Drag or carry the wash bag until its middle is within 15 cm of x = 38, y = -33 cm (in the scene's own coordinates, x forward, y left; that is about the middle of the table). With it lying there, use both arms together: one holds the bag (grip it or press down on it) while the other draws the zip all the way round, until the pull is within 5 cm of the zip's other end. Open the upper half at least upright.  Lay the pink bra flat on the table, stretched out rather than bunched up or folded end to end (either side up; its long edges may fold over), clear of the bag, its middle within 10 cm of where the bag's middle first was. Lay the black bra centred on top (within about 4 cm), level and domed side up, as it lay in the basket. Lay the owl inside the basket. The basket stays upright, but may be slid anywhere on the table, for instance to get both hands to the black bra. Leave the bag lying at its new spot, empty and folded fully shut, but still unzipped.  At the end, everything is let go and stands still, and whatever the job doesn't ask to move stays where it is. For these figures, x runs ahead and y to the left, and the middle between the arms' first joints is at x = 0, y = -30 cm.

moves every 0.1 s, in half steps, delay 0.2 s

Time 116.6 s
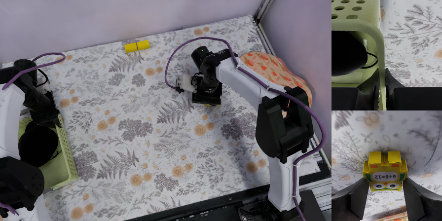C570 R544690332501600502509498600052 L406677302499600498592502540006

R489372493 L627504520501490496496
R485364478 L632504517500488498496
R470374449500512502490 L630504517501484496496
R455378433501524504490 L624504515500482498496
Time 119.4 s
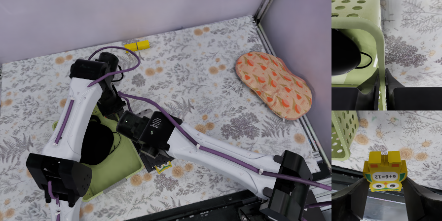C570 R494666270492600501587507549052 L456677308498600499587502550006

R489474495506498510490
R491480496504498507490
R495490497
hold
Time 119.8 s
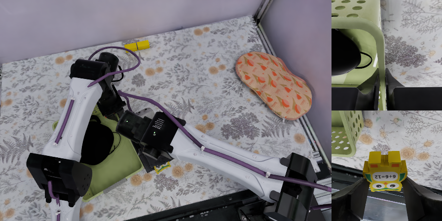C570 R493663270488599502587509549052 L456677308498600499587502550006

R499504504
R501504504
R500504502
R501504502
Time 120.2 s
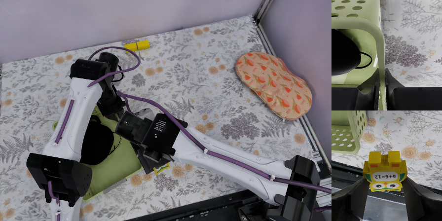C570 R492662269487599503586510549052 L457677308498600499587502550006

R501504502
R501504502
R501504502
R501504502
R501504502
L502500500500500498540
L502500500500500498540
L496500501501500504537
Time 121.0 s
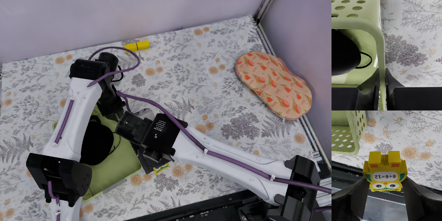C570 R492662269487599503586510549052 L457677308500600498587501549009

L483500504503500513506
L478500505504500516500
L478500505504500516500
L481498503503500513500
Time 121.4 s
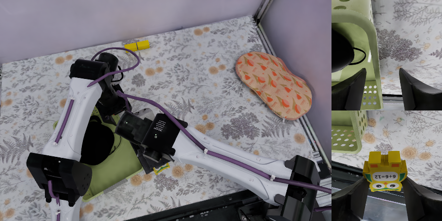C570 R492662269487599503586510549052 L460677307506600497587496550048

L485498502503500511500
L489498501502500507500
L494498500
L498468501508500500500
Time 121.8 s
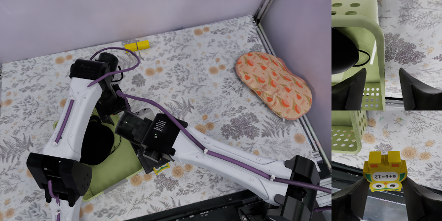C570 R492662269487599503586510549052 L458678308501600498587500550048

L500442500513500497500
L493396494519502497500
L485350492526504494500
R474502497 L447342466527524499500
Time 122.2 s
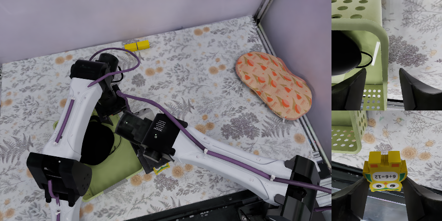C570 R492662269487599503586510549052 L457677307500600498587501550048

R450502495 L408356439524542504500
R419500496 L373388414516556508500
R406496488 L361412415516562508500
R405490484 L371436432521564507500
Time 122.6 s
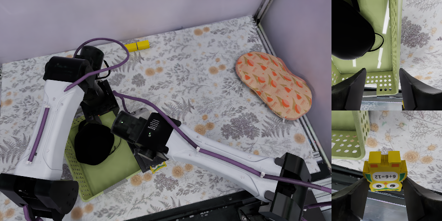C570 R488664270487599503586509549052 L449660301500600506591497541048

R412490482 L385452440523566506500
R420496484498504500490 L405458451526562503500
R428504482498504500490 L419456463529556501500
R457530481 L440460476527548499500
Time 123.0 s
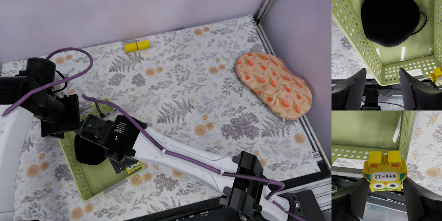C570 R469665270483599504585512551052 L428651288498599511599500517048

R477550484497502495490 L457466483523542498500
R506562485497502489490 L481478493517532496500
R500560494498502491490 L498486501512522495500
R490548498 L508488508510514494500
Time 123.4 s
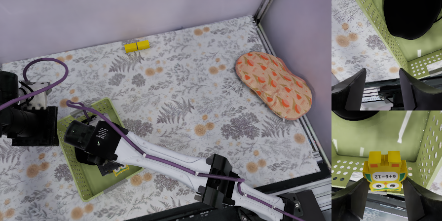C570 R461672268485599503586511550052 L416646282499598519600501499048

R488546499 L510490509510510494500
R493552496 L511490507510508494500
R491546496 L513490507510506492500
R484530498502502509490 L511490505508504494500
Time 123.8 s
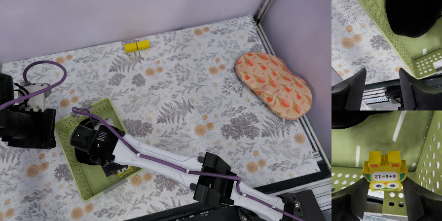C570 R463682268490599502587508550052 L415646282500598520600502493048

R480522499503502511490 L507488504505502495500
R482506499504500509490 L504492501
R484502498502500509490 L500496500
R484502498502500507490
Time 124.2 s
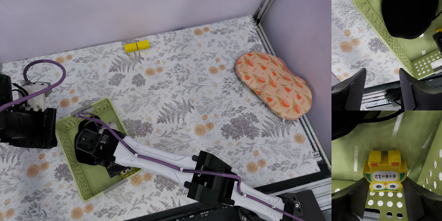C570 R463689268491600502587507549052 L416645282503597523600499490048

R484502498502500507490
R484502498502500507490
R484502498502500507490
R484502498502500507490
R484502498502500507490
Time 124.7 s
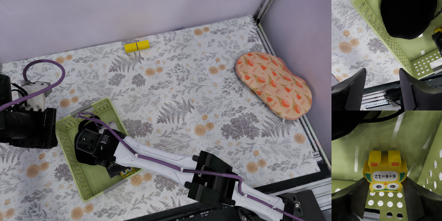C570 R463689268491600502587507549052 L416645282504597524599499490048

R484502498502500507490
R484502498502500507490
R484502498502500507490
R484502498500500506490
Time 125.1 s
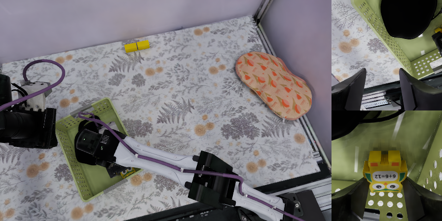C570 R463689268490600502587507549052 L416645282504597524600499490048

R484502498500500506490
R484502498500500506516
R484502498500500506516
R484502498500500506515
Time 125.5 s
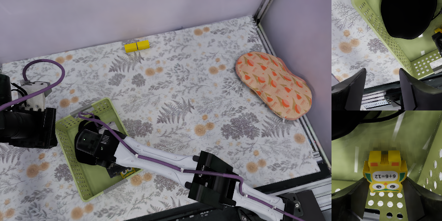C570 R463689268490599503587507549052 L416645282504597524600499490048

R499500496
R509500496
R514500495498502493500
R514500495498500493500
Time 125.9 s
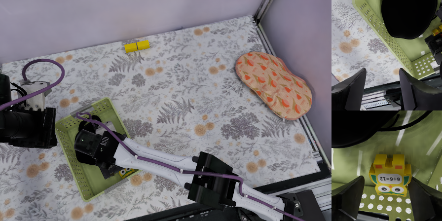C570 R459689268485599504586511550067 L416645282504597524600499490048

R514500495498500493500
R513500497
R509470498
R502440499
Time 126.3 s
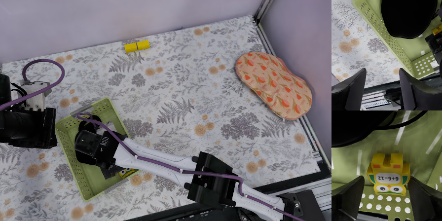C570 R460689268487599504586510549067 L416645282504597524600499490048

R498398501502500507500
R498370501504500516500
R506356500504500516500
R508330500505500522500
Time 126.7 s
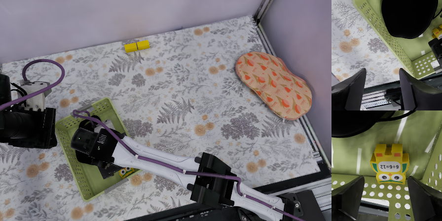C570 R460683268487599504586510549067 L416645282503597524600499490048

R535326523508500518500
R576346542506498508500
R628392564504498493500
R661434590502498486500
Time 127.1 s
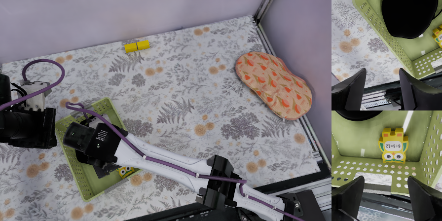C570 R461667268483598505586513550067 L416645282503597524600499490048

R680466604502496484500
R673472606504492491500
R657472604510488501500
R647470604515484508500
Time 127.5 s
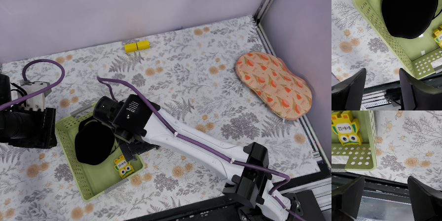C570 R486661279495600502588504547067 L416645282503597524600499490048

R645472605516484508500
R645474609518484509500
R649480610519484507500
R654484607517484504500
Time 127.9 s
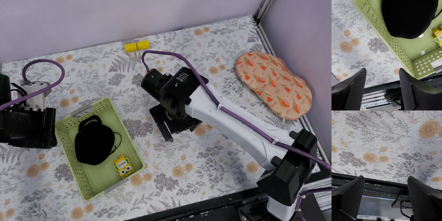C570 R512660293498600501588501547067 L416645282503597524600499490048

R656484608518482503500
R657484606518482501500
R657484604519480499500
R660484601519480499500
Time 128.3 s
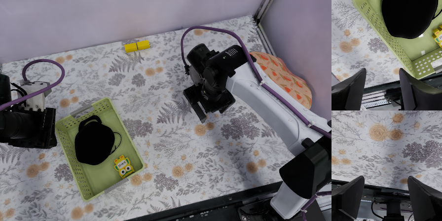C570 R536660308498600503588500548067 L416645282503597524600499490048

R662486601519480497500
R662486607518482494500
R660490615518482494500
R660496615516482494500
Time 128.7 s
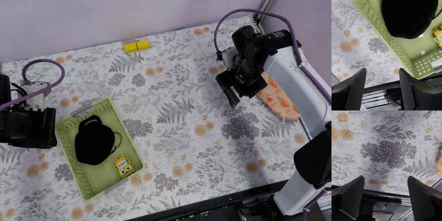C570 R561660321499600506587498550067 L416645282503597524600499490048

R662500603513482491500
R660496594511482490500
R648492583508482492500
R636490574506484491500
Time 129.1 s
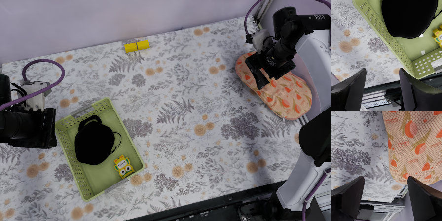C570 R586661338500599512586494551067 L416645282503597524600499490048

R616500556506486491500
R597510541508488492500
R563524518501488496500
R542530513499490498500
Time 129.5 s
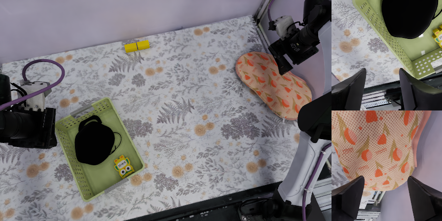C570 R606663352503598517583488554067 L416645282503597524600499490048

R525518515500492498500
R514508510
R512492509
R512482509507498498500
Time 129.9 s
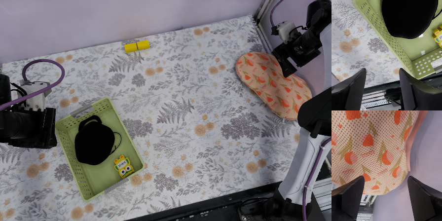C570 R611669352503599514582490557067 L416645282503597524600499490048

R513482507507498498500
R513484507507498498500
R511488505
R511488505
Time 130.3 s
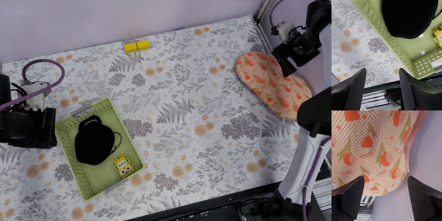C570 R612669353503599514581489558067 L416645282503597524600499490048

R509488504
R507488506
R503490505
R499492504
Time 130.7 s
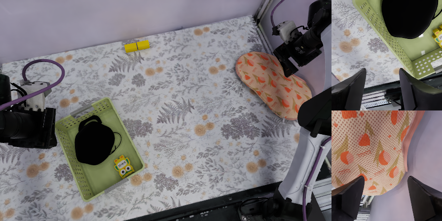C570 R613669353503599514581489558067 L416645282503597524600499490048

R499494504
R500494502
R498494501
R498496501
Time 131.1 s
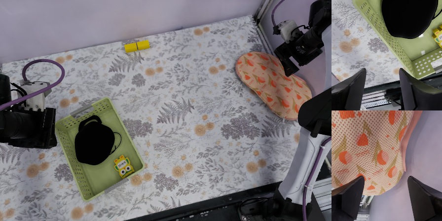C570 R613668353503599516581488558067 L416645282503597524600499490048

R498496500
R498496500
R499496498
R499494498
R499494498
R499496498
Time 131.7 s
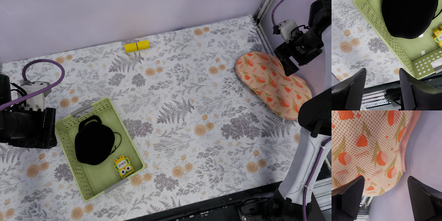C570 R613668354503599516581488558067 L416645282503597524600499490048

hold
hold
R499504498
R499504498
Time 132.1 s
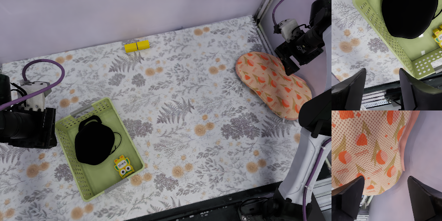C570 R613667354504599517581487558067 L416645282503597524600499490048

hold
hold
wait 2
R504516501499502496460 L516502504505508497522
R508534502498504493460 L532504506508516492522
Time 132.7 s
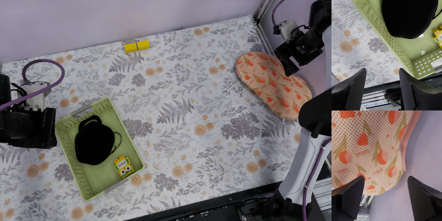C570 R613668353503599516581488558067 L416645282503597524600499490048

R512550501497504489460 L557506510516530487516
R515558506499506487472 L579512514519542482500
R514554510503506488476 L597514516522552477500
R511542515507506489491 L604516522525556475500
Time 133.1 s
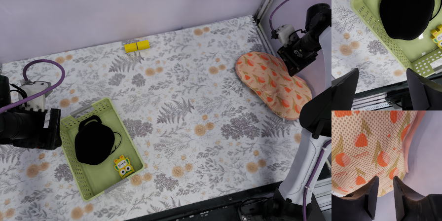C570 R614673351506599512581488558017 L418644283506596527599498485069

R507532520508504492500 L603518524525556473500
R503528521510502494500 L605518525527558474500
R499530518507502496500 L607514525528558472500
R497536512 L610514524528558472500
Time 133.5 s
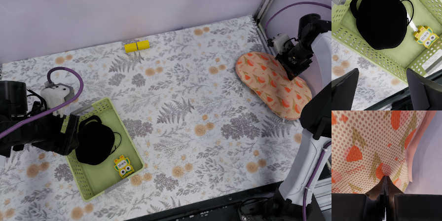C570 R616681351510599511581485556000 L431646285522592533592491462070

R494536509 L610510524528558470500
R491532504 L610512522528560470500
R473532493494502509500 L607510519528558472500
R456532485490502514500 L605510517528556472500
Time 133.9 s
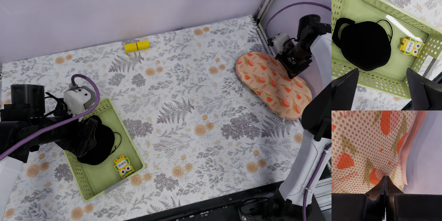C570 R617682353514598515581480555000 L444648288540585535579488440070

R429530470486504523500 L596510512525552473500
R404530457481504532500 L588512510521548474500
R379530447479504542500 L575514507516540479500
R364530441475504549500 L567516505513534481500
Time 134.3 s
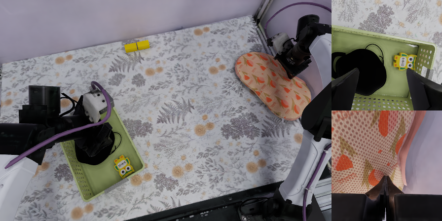C570 R616682353513598515582480554000 L456648291556576534562489422070

R358530433472506553500 L551522501506526485500
R357532429470506554500 L538528497501518488500
R356532424468508554500 L528528495496514491500
R354532424468508554500 L524530494494512492500
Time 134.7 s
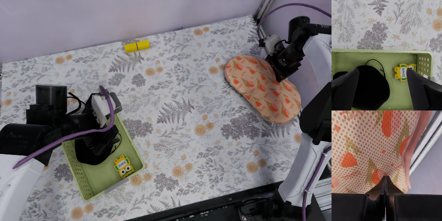C570 R603681348500599512584493554000 L462647293564570533551494414070

R349532420468508545500 L525530492494510492500
R346532417470510538500 L523530491492510492500
R340532416470510529500 L520528493493508494500
R341532420474512522500 L514518495495506497500
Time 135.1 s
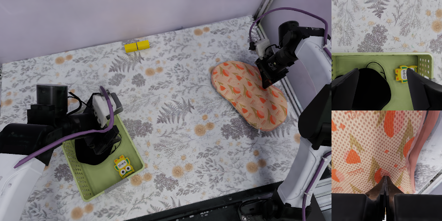C570 R588681341485599506585510551000 L463647293566568532549493413070

R347532430477512517500 L507506498
R352532433480514513500
R355532436481516512500
R359532437481516510500
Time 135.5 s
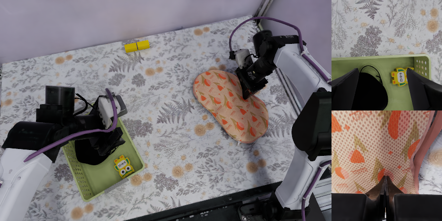C570 R567681330481598499586518549000 L465651292568568528546490412070

R361532438480518507500
R364532436480518507500
R365532437480518505500
R368532435480516505500
